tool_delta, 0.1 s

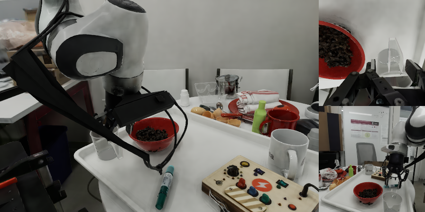R -129 300 524, -21 93 29, -80 1 -61, 50. Camera 403, -3 39 92, 100 6 0

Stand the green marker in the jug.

R526507464503508523500
